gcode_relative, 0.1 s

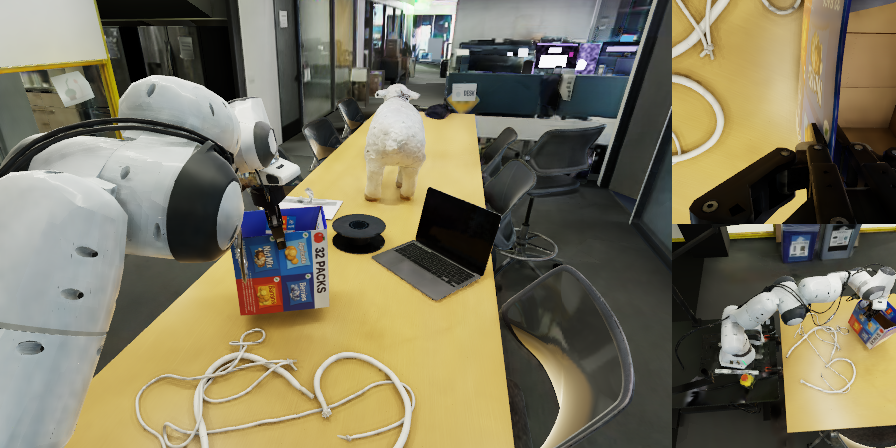R 755 114 239, 7 -14 -99, 86 50 -1, 10. Camera -7 -272 706, 85 27 -44, 30 -95 -1

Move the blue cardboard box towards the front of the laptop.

G91 G1 X3.6 Y-11.2 Z-0.4 A0.0 B-0.1 C3.5 S0.0
